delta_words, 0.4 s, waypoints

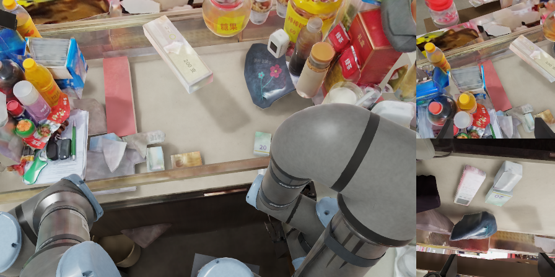R 213 1118 363, -7 50 86, -98 11 -14, 87. L -412 628 518, 12 88 47, 98 -2 -20, 87. Camera 1303, 0 92 40, 100 0 0

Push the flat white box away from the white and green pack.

R left 34 down 133 away 38 tipnear 1 cw 12 tipleft 7 open 1
